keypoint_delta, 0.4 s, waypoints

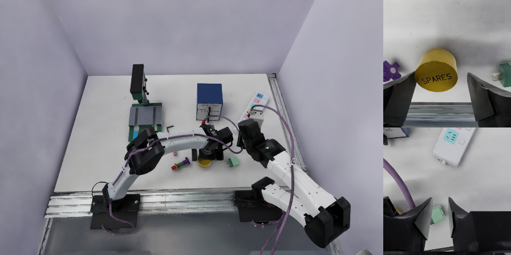R 236 808 421, 9 66 74, 99 1 -12, 27. L 76 917 371, 0 97 26, 100 -1 2, 85. Camera 954, 1 86 51, 100 -1 0

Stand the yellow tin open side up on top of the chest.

R500500500504500499495500500 L495509504502501502493499498
